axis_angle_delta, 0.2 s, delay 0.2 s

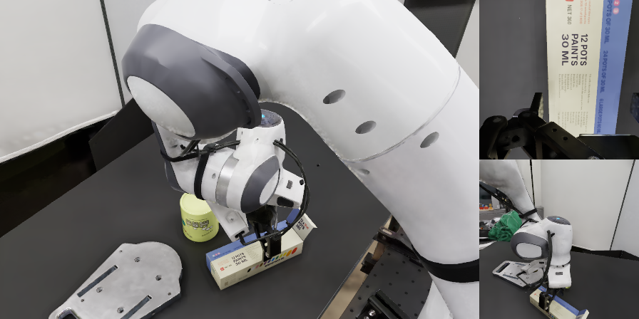R 398 -169 49, 0 1 -100, 90 -43 0, 88. Camera 58 344 851, 45 -59 -67, -80 -60 0

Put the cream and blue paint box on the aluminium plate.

position: 0.1 -0.2 -0.2; rotation: -0.53 -0.31 0.79 0.5; gripper: 8.8
